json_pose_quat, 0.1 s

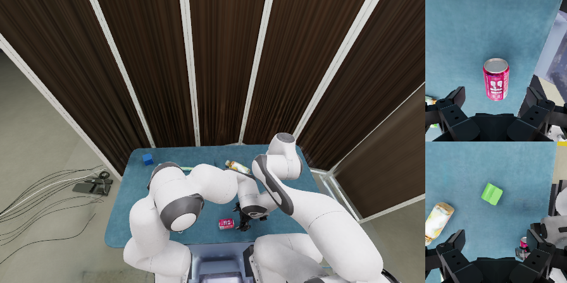R 324 -246 300, -3 1 -100, -100 -1 3, 85. L 182 -98 105, -3 45 -89, -100 -7 0, 85. Camera -87 46 1128, 63 -2 -77, -3 -100 0
{"right": {"position": [0.324, -0.246, 0.300], "rotation": [0.007, 0.710, -0.704, -0.017], "gripper": 0.085}, "left": {"position": [0.182, -0.098, 0.105], "rotation": [0.156, -0.712, 0.663, 0.169], "gripper": 0.085}}

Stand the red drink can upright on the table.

{"left": {"position": [0.182, -0.098, 0.104], "rotation": [0.157, -0.712, 0.663, 0.170]}}
